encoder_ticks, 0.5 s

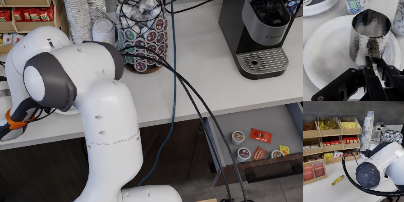R joints 2 39 42 -115 -82 98 -33, 532 211 76, 45 -67 -60, -83 -56 1, 15. Camera -212 -27 1107, 55 -8 -83, -14 -99 0
2072,2496,2527,737,1112,3161,1674,15

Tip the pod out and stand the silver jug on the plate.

2088,2521,2511,751,1095,3160,1686,0
